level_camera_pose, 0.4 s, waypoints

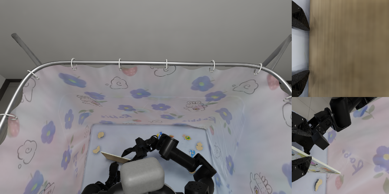R -152 1104 142, -84 42 -35, -29 21 93, 47. L -190 1338 147, 20 73 66, 97 -4 -24, 88. Camera 1343, 0 87 49, 100 0 0
R462776285416542465471521593047 L453834287520573566597496476088

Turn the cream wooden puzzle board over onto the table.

R462778281419543460467522592046 L452834286520571567597495476088
